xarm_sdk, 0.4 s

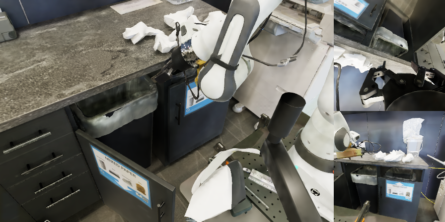R 504 171 50, 66 26 -70, -47 87 -12, 88. Camera -100 553 581, 58 -40 -71, -57 -82 0
arm.set_servo_cartesian([503.9, 170.7, 49.9, -170.2, 44.5, -144.6])
arm.set_gripper_position(850)

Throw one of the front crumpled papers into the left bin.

arm.set_servo_cartesian([529.8, 120.7, 138.8, -158.7, 47.1, -130.3])
